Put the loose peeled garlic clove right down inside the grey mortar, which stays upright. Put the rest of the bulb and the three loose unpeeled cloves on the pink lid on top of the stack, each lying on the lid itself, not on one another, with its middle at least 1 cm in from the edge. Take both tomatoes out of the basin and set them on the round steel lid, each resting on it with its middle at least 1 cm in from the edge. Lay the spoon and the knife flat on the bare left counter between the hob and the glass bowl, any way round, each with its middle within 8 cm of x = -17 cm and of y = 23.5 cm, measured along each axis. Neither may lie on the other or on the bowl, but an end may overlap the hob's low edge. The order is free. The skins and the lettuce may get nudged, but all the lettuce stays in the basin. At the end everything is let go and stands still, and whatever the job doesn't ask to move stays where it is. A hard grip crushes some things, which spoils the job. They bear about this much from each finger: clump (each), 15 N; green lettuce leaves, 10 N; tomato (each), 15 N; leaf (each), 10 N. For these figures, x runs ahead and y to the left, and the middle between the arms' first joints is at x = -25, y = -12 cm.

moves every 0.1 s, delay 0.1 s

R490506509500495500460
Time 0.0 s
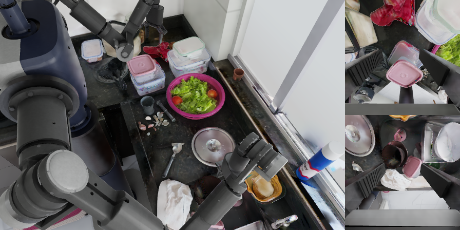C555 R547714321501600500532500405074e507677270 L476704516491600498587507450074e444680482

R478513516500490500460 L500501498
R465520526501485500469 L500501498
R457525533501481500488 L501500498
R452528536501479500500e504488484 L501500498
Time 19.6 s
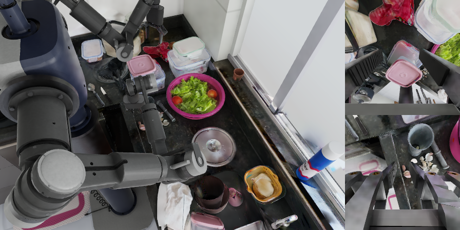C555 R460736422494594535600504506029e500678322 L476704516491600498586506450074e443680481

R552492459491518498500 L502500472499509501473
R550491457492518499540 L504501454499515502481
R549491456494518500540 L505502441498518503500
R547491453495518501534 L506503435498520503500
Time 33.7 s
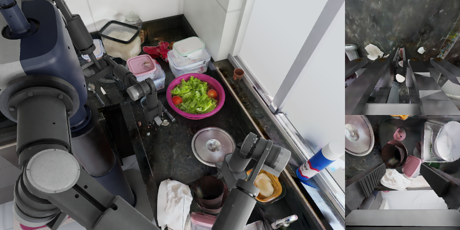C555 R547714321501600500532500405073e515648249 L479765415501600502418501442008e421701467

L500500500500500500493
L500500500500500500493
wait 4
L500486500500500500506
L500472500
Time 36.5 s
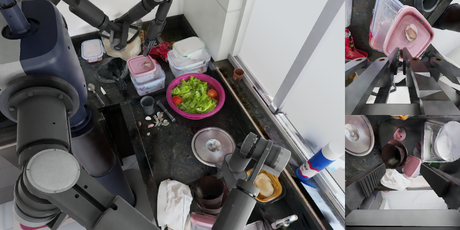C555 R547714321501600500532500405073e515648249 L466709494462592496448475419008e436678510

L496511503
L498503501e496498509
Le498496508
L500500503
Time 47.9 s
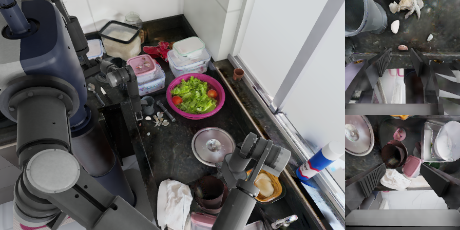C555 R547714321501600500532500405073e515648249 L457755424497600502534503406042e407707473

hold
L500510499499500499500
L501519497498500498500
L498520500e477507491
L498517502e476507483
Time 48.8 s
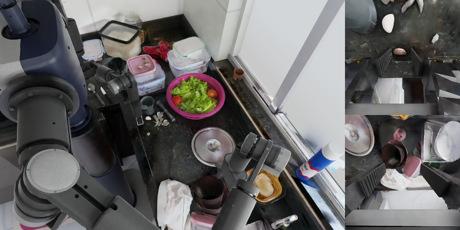C555 R547714321501600500532500405073e515648249 L458765423500600500534500406038e399710470

L498500498499499500485
L500500500500500500493
L500500500500500500493
L500500500500500500493
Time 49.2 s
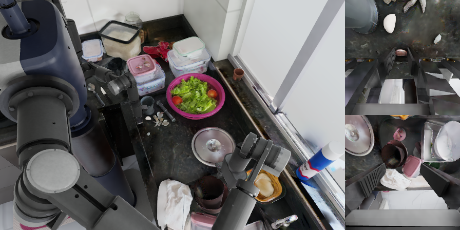C555 R547714321501600500532500405073e515648249 L457766424500600500535500406026e397710468

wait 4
L500487500500500500506
L500474500
L502458500502501504500
L502446501504501508500e534485462
L509440505501504509500e541480467
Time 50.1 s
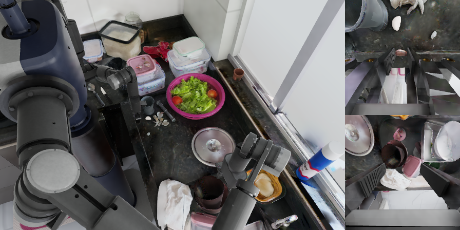C555 R547714321501600500532500405073e515648249 L455757425495600503533504406026e401709465

L511439510497507510500
L515440520495509508500
L517443524493511506500
L515446529494511507500
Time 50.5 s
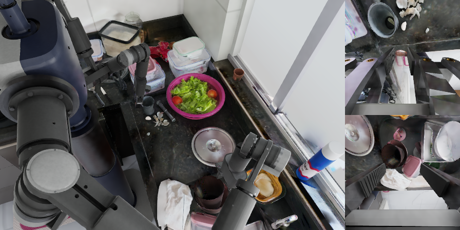C555 R547714321501600500532500405073e515648249 L458729431478598501520506402026e421698457

L515447533496511509500
L510454543497509510500e540469527
L505461550497506510500
L500474556497503509500
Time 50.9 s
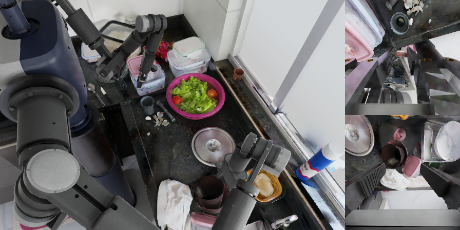C555 R547714321501600500532500405073e515648249 L461708446464593498503500400026e438687468

L496484562498501508500e508484571
L491491565499499507500e498488570
L488496567499498506500
L489503559499498505500
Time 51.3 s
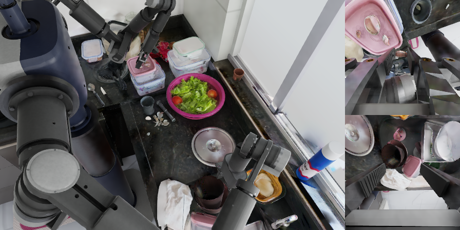C555 R547714321501600500532500405073e515648249 L458702471452588496500495400026e441680493

L488508551499498505500e481492556
L490517534500499503500e480494549
L493524521
L494522511
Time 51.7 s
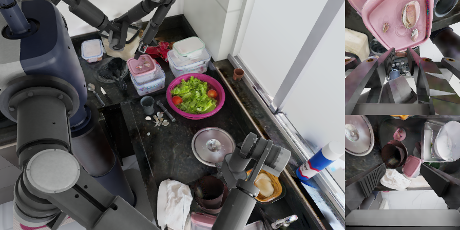C555 R547714321501600500532500405073e515648249 L454707488448585493501493400026e434678512

L495519505e488496522
L497510502e494493519
L498503505
hold
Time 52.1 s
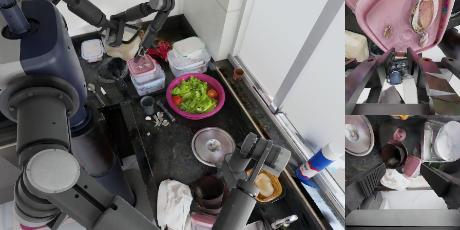C555 R547714321501600500532500405073e515648249 L453713490448585494501493400026e430678519

hold
hold
L500500500500500501514
L500500500500500501514
L500500500500500500511
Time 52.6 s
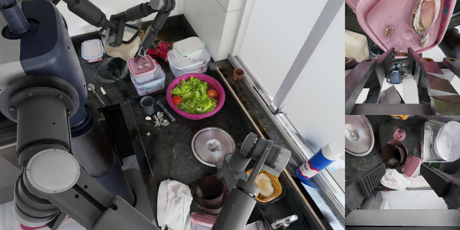C555 R547714321501600500532500405073e515648249 L453713490447585494502494400032e430678519

hold
hold
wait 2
L504487500
L508474501
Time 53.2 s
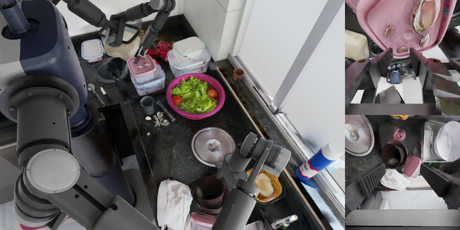C555 R547714321501600500532500405073e515648249 L453713490447585494502494400038e430678519

L516470486500500497500e521475503
L521470471501500495500e527471498
L521484458503501494500
L521498444503501492500
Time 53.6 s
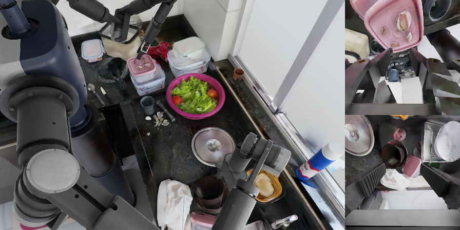C555 R547714321501600500532500405073e515648249 L459701482450587495502495400038e439669517

L518505439503500492500e521496469
L517507439503498492500e519495469
L513516444507488490506
L510524444508478488506
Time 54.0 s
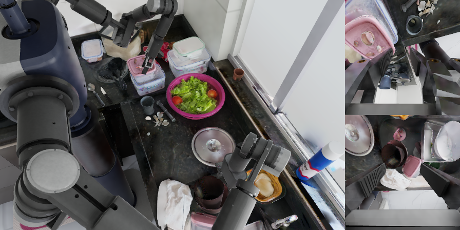C555 R547714321501600500532500405073e515648249 L467704458462593498509501400038e447669504

L503531455509473489505
L498534465509469489500
L496535474509467490500
L494535479509467491500e474536468
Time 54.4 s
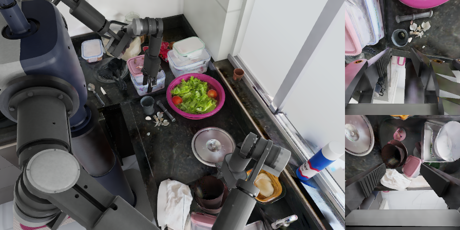C555 R547714321501600500532500405073e515648249 L470717441481598499554510417042e444679492

L494537481509468492500e471537464
L492538478508469492500
L492542483506474492500
L493546486504479493500e461530478
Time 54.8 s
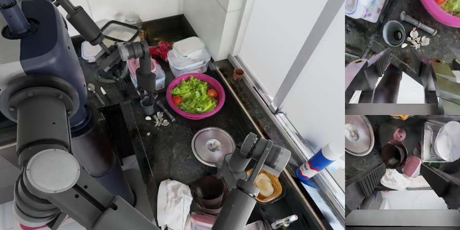C555 R547714321501600500532500405073e515648249 L469732433495600506589507454042e433692481

L494545494503487496500e460528482
L492542494500494498500
L494534499
L496526502e476513493
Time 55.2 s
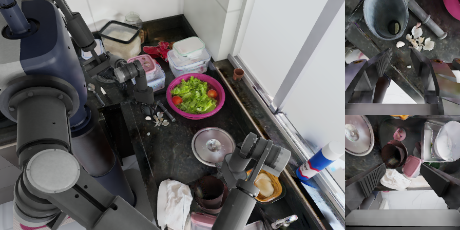C555 R547714321501600500532500405073e515648249 L468750429501600508596502471042e420701476

L498513502e482510489
L496504498
hold
hold
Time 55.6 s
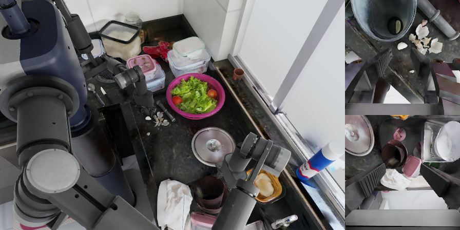C555 R547714321501600500532500405073e515648249 L467755431500600509596502471042e414704474

hold
L502510501499497499500
L503519502499494498500
L499520503500496499500e480509491
L498517502e480508486
L497515499
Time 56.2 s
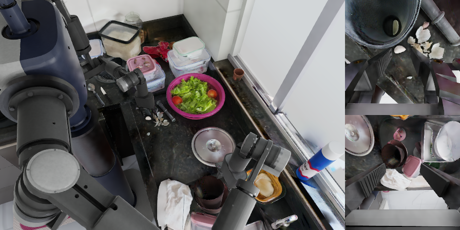C555 R547714321501600500532500405073e515648249 L469761432503600508597500476042e410706474

L498513500
L499508501500500500477
L499502501500500500477e495502494
L499500501500500501485e496501493
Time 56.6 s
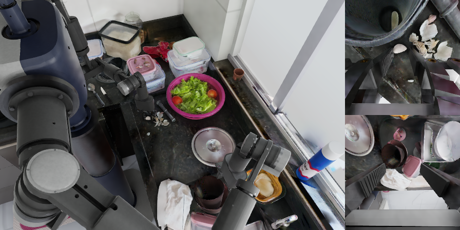C555 R547714321501600500532500405073e515648249 L469765431502600507597500476035e407707472

hold
hold
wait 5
L498500493
L497500486
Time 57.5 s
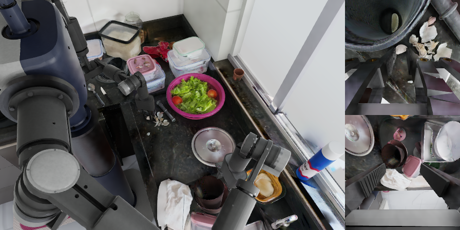C555 R547714321501600500532500405073e515648249 L469765431502600508597500476022e406707470

L497500482
L499500481e495500477
L500501482e494500475
L499501480
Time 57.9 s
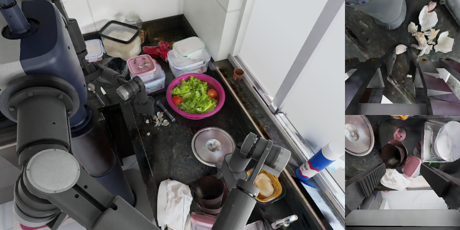C555 R547714321501600500532500405073e515648249 L468765425502600508597500476022e406707464

L500500488
L500500500500500500500
L500500500
L497504495
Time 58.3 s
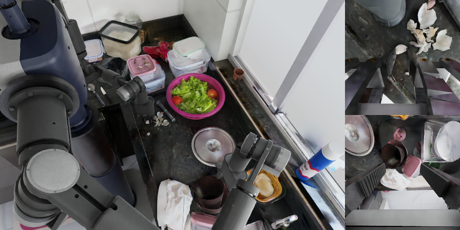C555 R547714321501600500532500405073e515648249 L469765424502600508597500478022e406707462

L497501501
L499501502
hold
hold
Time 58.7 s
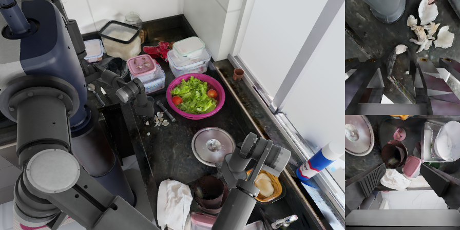C555 R547714321501600500532500405073e515648249 L468765423502600508597500477022e405707462

hold
L500500501500501501513
L500500500500501501513
L501500500500500500510
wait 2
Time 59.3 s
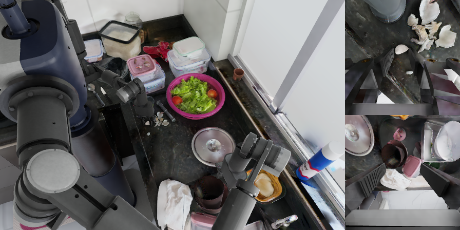C555 R547714321501600500532500405073e515648249 L468766423502600508597500476033e405707462

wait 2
L500488499500502500500
L499477498500504500500
L502481498499517502500
L503489499499529503500
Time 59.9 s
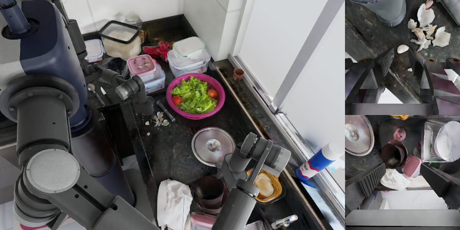C555 R547714321501600500532500405073e515648249 L467761423501600508595502469033e407706462

L504492503500533503500e513496510
L503493505500536504500e512495509
L502493502500537504500
L504494504500537503500
